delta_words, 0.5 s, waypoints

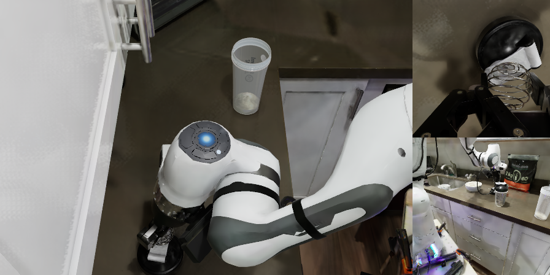R -91 838 389, -26 96 5, -62 -12 -77, 51. Camera 906, 0 80 60, 100 0 0

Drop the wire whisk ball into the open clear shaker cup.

R right 6 up 25 away 6 tipaway 0 close 40
